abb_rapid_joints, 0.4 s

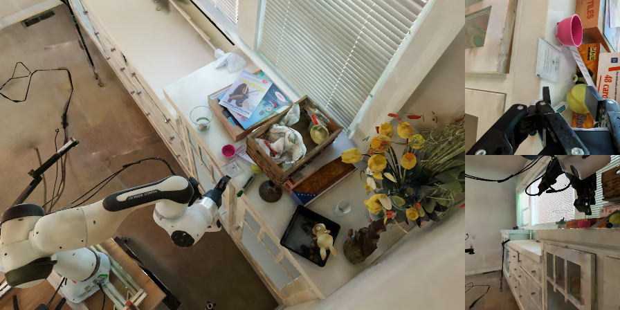R joints 12 -11 -44 -127 63 144 6, 577 -266 76, 80 23 -56, 58 -2 81, 44. Camera 239 -595 1245, 34 29 -89, 66 -75 0
MoveAbsJ [12.1,-11.3,-43.8,-126.8,63.0,144.1,6.0], vmax, fine, tool0;
g_MoveTo 44.0;

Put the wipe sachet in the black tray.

MoveAbsJ [16.3,-12.9,-46.0,-134.8,99.2,149.8,-31.2], vmax, fine, tool0;
g_MoveTo 44.3;
